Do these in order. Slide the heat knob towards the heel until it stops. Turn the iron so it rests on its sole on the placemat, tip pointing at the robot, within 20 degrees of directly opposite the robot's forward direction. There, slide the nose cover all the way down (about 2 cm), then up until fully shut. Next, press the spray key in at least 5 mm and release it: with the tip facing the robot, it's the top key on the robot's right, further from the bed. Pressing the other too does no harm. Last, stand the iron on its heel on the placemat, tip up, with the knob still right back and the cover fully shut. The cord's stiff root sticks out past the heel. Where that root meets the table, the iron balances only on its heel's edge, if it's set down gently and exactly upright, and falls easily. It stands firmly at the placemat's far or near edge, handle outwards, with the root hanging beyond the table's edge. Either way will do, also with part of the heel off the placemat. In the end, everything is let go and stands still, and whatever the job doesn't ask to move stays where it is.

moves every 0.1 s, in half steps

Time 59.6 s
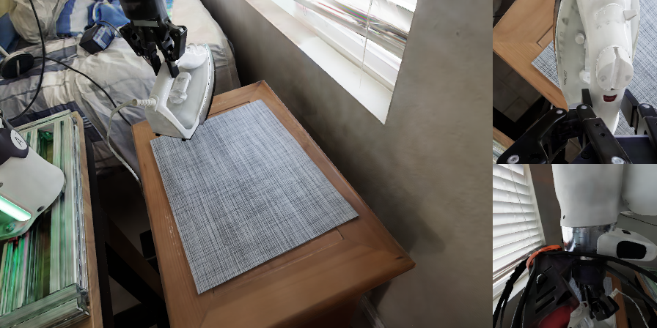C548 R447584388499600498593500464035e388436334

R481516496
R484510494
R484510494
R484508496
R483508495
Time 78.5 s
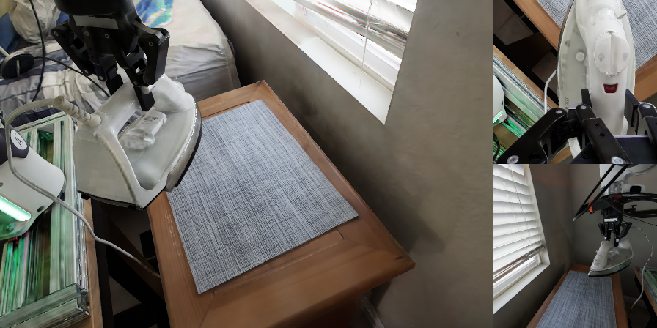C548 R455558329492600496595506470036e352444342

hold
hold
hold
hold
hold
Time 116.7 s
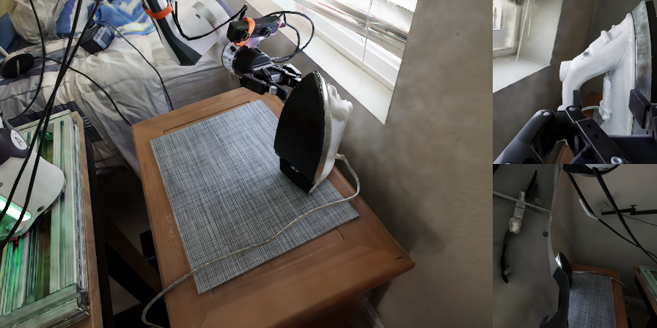C548 R513601384558502419422476443053e434496393

R499502504
R499502504
R502502504
R503502503
hold
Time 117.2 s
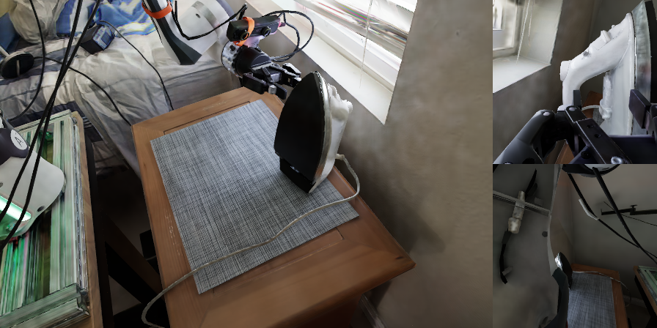C548 R513601384558503419422476443053e434496393

hold
hold
hold
hold
hold
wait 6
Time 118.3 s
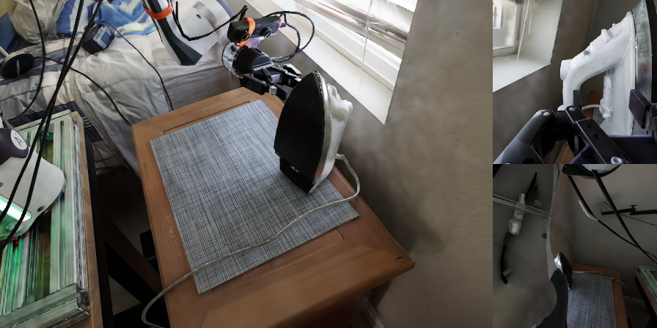C548 R513602384558503419421476443053e435497393

hold
hold
hold
hold
hold
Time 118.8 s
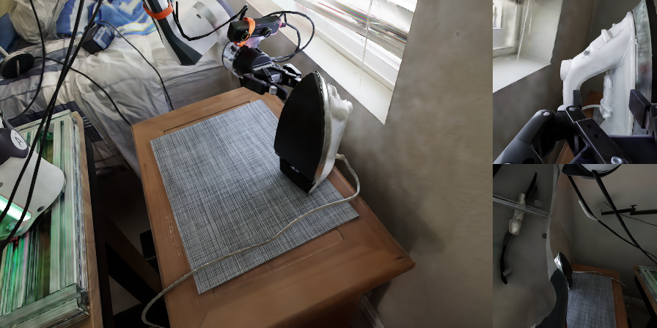C548 R513601384558503419421476443053e435497393

done
